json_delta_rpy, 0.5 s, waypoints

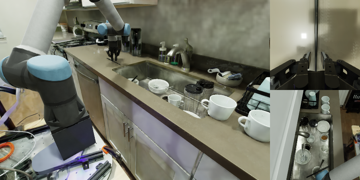R 521 489 27, 0 0 -100, 100 0 0, 24. Camera -41 -499 362, 54 68 -50, 78 -63 0

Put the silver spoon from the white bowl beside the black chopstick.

{"arm": {"position": {"x": -8.5, "y": -11.3, "z": 39.9}, "rotation": {"roll": 0.0, "pitch": 0.0, "yaw": 0.1}}}
